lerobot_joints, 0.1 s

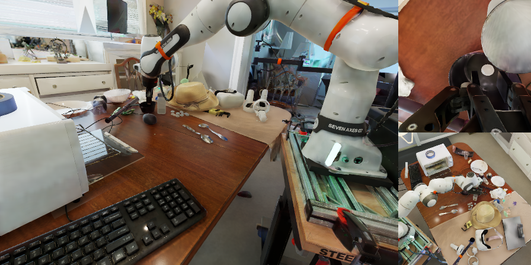R joints -7 63 -11 -64 2 141 -42, 790 -229 44, 19 -20 -96, -46 85 -27, 29. Camera 248 651 356, 25 -87 -42, -95 -31 8
{"j1.pos": -7.1, "j2.pos": 63.0, "j3.pos": -11.4, "j4.pos": -64.1, "j5.pos": 1.8, "j6.pos": 140.6, "j7.pos": -41.6, "grip.pos": 33}

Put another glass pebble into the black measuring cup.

{"j1.pos": -6.6, "j2.pos": 60.1, "j3.pos": -11.7, "j4.pos": -66.7, "j5.pos": 1.6, "j6.pos": 140.1, "j7.pos": -41.6, "grip.pos": 33}
